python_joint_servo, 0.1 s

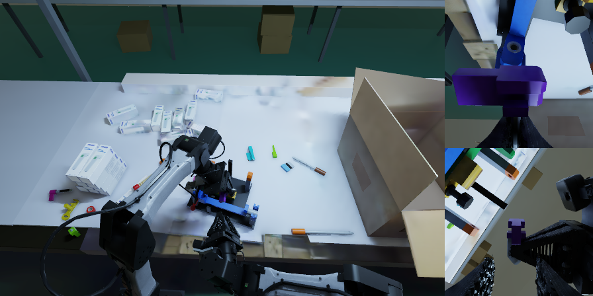R joints 77 72 28 17 68 -98, 216 7 190, 98 12 -17, 7 56 82, 33. L joints -25 104 98 -72 33 -113, 304 -13 202, -8 -56 -82, 99 -11 -2, 8. Camera -53 -8 872, 62 3 -78, 4 -100 -1
right.servo_j([1.349, 1.264, 0.495, 0.303, 1.183, -1.718])
right.gripper.move(0.033)
left.servo_j([-0.444, 1.820, 1.709, -1.252, 0.574, -1.977])
left.gripper.move(0.008)

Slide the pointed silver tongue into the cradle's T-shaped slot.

right.servo_j([1.291, 1.302, 0.502, 0.372, 1.160, -1.773])
left.gripper.move(0.000)
